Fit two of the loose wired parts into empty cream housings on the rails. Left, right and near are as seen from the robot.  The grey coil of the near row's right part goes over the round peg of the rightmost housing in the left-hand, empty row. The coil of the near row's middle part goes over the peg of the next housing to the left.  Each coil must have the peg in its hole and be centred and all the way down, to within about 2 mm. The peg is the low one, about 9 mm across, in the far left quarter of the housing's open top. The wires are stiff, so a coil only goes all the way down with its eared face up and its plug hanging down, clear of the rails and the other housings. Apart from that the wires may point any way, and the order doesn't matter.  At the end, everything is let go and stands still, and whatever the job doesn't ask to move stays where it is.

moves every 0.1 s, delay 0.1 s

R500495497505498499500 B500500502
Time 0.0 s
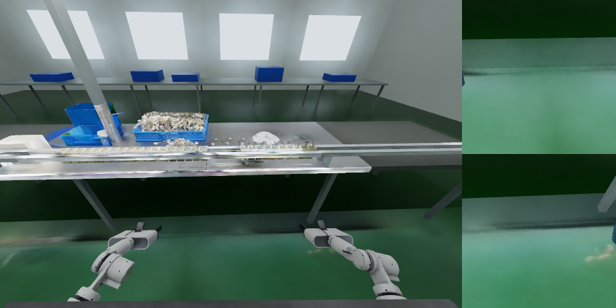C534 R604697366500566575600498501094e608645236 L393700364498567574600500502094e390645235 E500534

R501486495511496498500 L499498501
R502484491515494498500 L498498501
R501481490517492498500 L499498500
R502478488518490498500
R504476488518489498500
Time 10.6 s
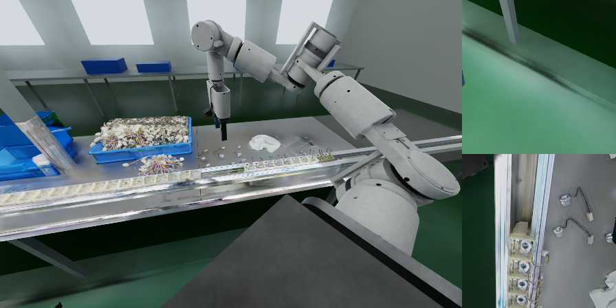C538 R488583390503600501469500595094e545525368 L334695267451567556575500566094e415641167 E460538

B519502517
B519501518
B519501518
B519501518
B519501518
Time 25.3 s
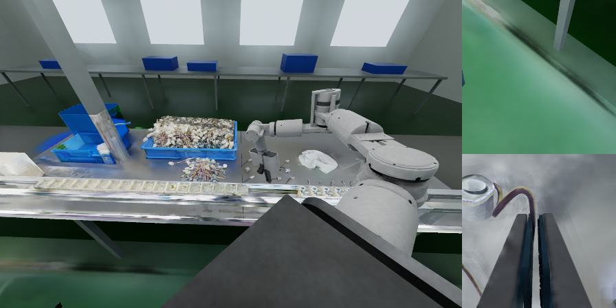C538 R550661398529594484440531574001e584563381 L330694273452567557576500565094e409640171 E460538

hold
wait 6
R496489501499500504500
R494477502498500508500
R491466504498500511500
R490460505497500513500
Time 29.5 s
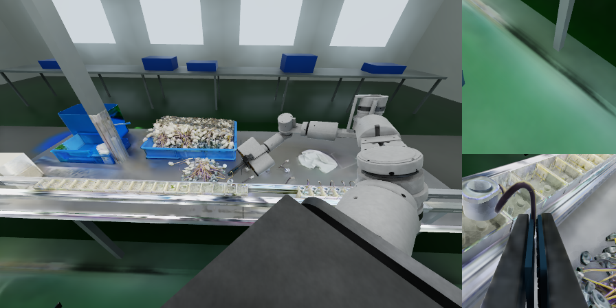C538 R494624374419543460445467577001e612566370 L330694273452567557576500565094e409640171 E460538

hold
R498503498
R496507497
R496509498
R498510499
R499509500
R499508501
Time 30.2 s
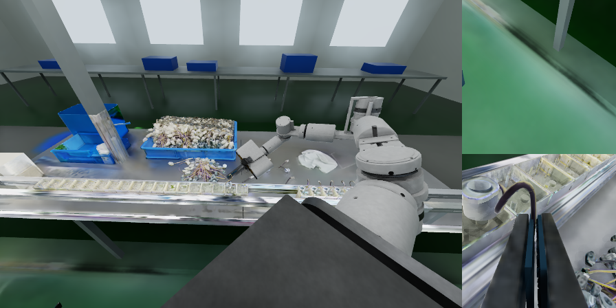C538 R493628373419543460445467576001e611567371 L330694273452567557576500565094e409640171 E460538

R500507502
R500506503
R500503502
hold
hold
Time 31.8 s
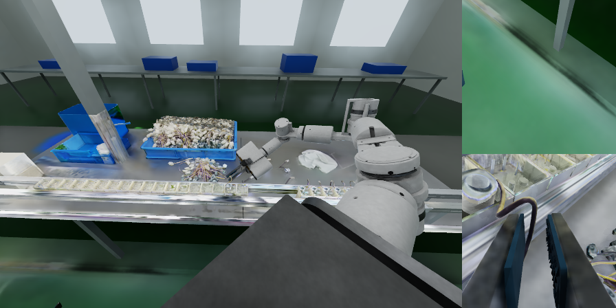C538 R494631375419543460445467576013e610568371 L330694273452567557576500565094e409640171 E460538

R527489513501499498500
R535496513505498491500
R540505511508496484500
R541509510510494481500
R541510510511494480500
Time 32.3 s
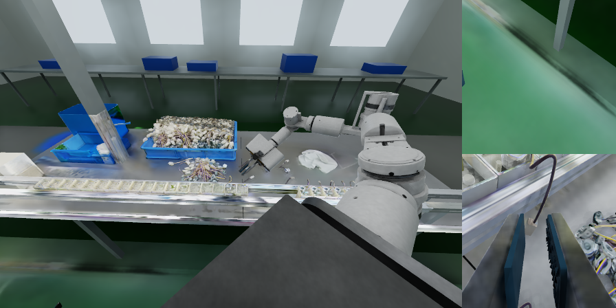C538 R513629382432562461434472570013e615562369 L330694273452567557576500565094e409640171 E460538

R541510510511494479500
R541510510511494479500
R541510510511493480500
R540510510510493480500
R540510510510494480500
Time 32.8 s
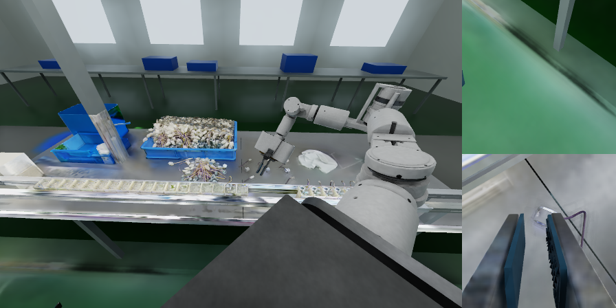C538 R535635386466589469419489558013e615558369 L330694273452567557576500565094e409640171 E460538

R541510509511494480500
R541510509511494479500
R541510510510494479500
R538510509509494481500
R536509508509494482500
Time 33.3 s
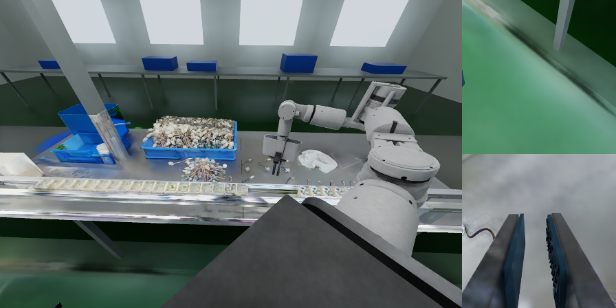C538 R555640390501599483414510550013e612557370 L330694273452567557576500565094e409640171 E460538

R530513506507496485500
R525518504506497489500
R516522501503498494500
R509522499
R504517499e501498500
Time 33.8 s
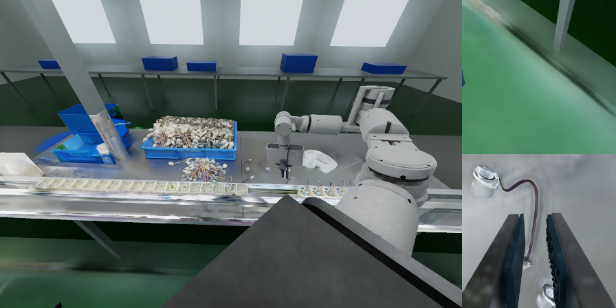C538 R568648392522597494414523546013e611559371 L330694273452567557576500565094e409640171 E460538

R503511499e500496500
R500504501
hold
hold
hold
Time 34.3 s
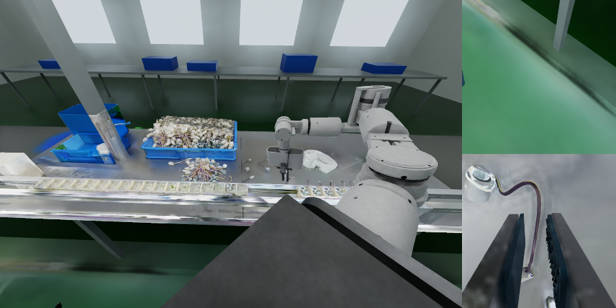C538 R569652392522597493414523546013e611559371 L330694273452567557576500565094e409640171 E460538

R500506499
R500510498
R501516497499500499500
R502521497498500498500
R503520498
R503516499
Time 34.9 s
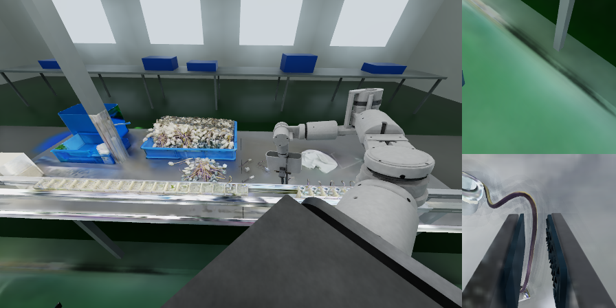C538 R569660391524597492414525545013e609561372 L330694273452567557576500565094e409640171 E460538

R503511499
R502508499
R501504499500500500487
R501501500500500500487
hold
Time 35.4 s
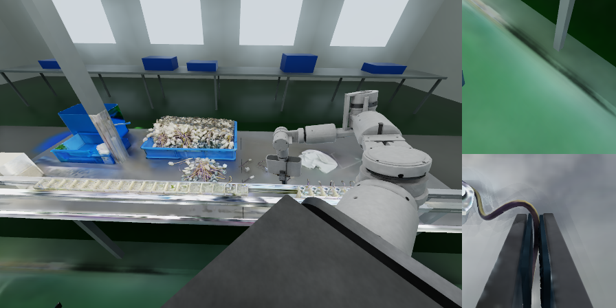C538 R570664391524597492414525545002e609562372 L330694273452567557576500565094e409640171 E460538

hold
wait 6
R498493501499500502499
R496486502499501505499
R493476503498503508499
R492468504496503511499
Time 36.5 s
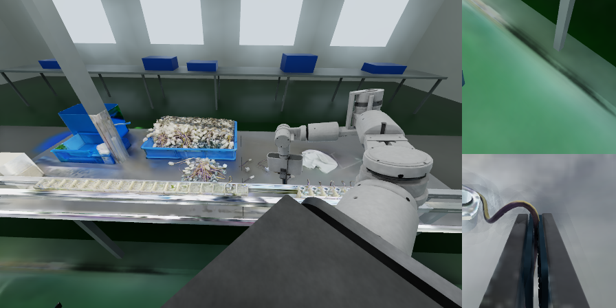C538 R569659391518598489414521546002e612560370 L330694273452567557576500565094e409640171 E460538

R492469505497503510499
R494474504498503509499
R495482502498502506499
R497488502498502504499
R498495501
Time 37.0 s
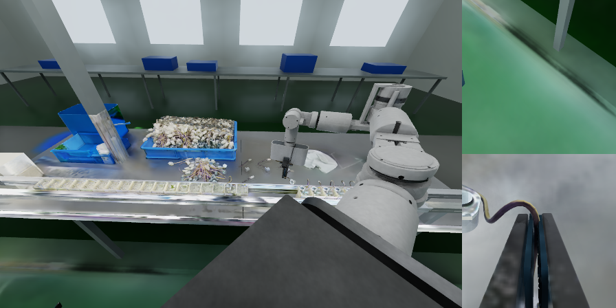C538 R566647393503599484413511548002e618556367 L330694273452567557576500565094e409640171 E460538

hold
hold
hold
R495496498499501503499
R489493497498501506499
R479487494496503513499
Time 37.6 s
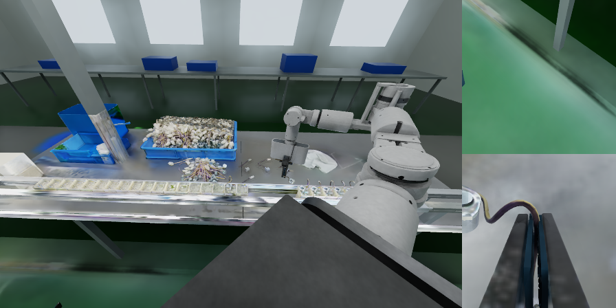C538 R565645392500598483413509549002e619556366 L330694273452567557576500565094e409640171 E460538

R472481492495505518499
R468477491494506520499
R465476490493506522499
R464476489492506522499
R464475489492506522499
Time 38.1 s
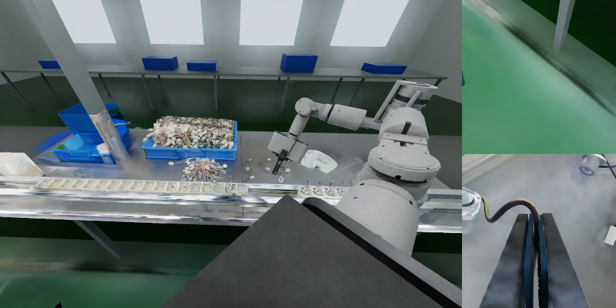C538 R546633387461588473420482558002e625554361 L330694273452567557576500565094e409640171 E460538

R464475489492506523499
R465475490492506523499
R465475490492506522499
R465475489492507522499
R465476489492507522499
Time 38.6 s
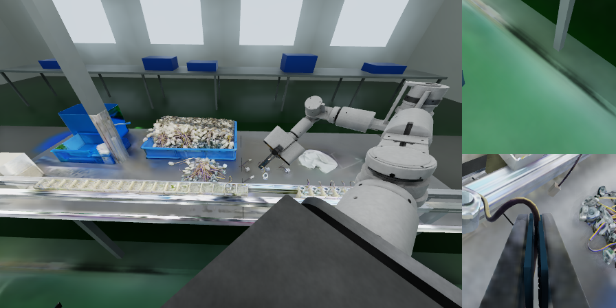C538 R526619382425559470440459569002e629553358 L330694273452567557576500565094e409640171 E460538

R465476490492506522499
R463484485493504516499
R462493479495503511499
R470505479498502506499
R478516484
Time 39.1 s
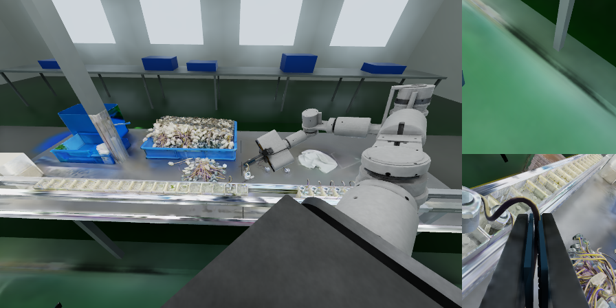C538 R508613374410534472458452577002e628555359 L330694273452567557576500565094e409640171 E460538

R488518493
R495517499
R497512503
R497508505
R498504503
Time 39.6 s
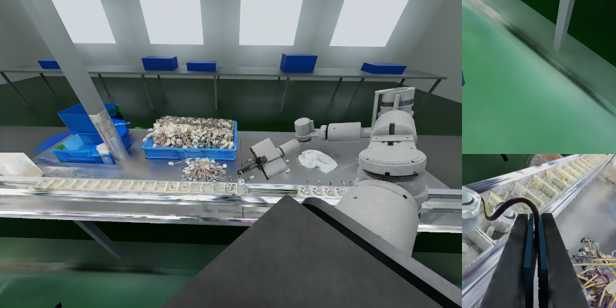C538 R504621373410534472458452577002e624557362 L330694273452567557576500565094e409640171 E460538

hold
hold
hold
R500505500
R499510500
R498512500
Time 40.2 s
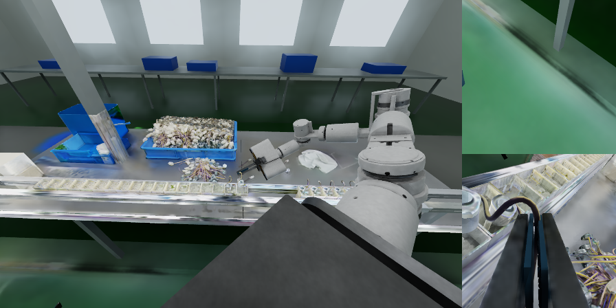C538 R504623373410534472458452577002e623558363 L330694273452567557576500565094e409640171 E460538

R498511500
R498510500
R499509501
R499507502
R498506502
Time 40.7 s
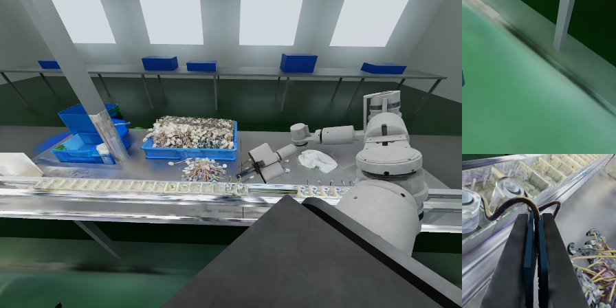C538 R503628374410534472458453577002e621560364 L330694273452567557576500565094e409640171 E460538

R499503501
hold
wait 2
R500501501
R500502502
hold
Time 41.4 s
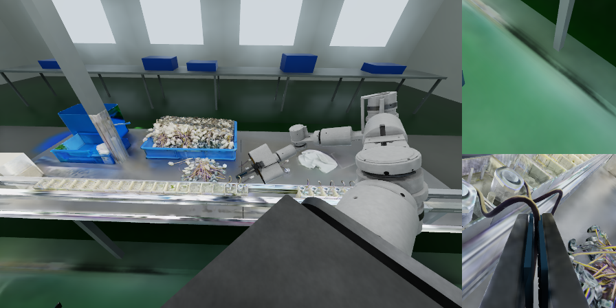C538 R503629375410534472458453577002e620561365 L330694273452567557576500565094e409640171 E460538

hold
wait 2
R499501501
R498501501
hold
hold
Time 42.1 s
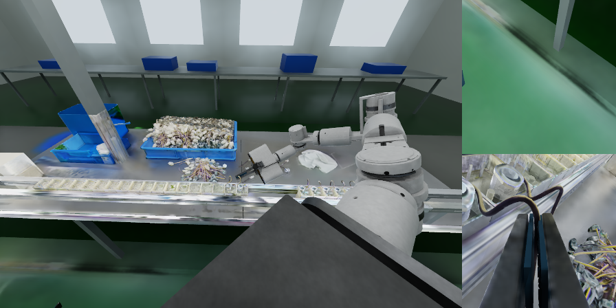C538 R502629375410534472457453577002e620562365 L330694273452567557576500565094e409640171 E460538

hold
hold
R499500501500500500514
R499501502500500500511
R500501501500500500505
hold
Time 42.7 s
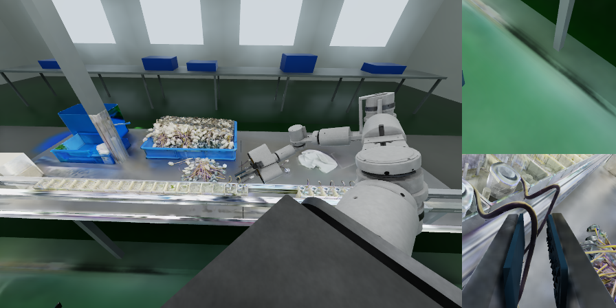C538 R502629375410534472458453577013e620562365 L330694273452567557576500565094e409640171 E460538

hold
hold
R506498502
R512495504
R522490508500500500507
R529486510500500500507
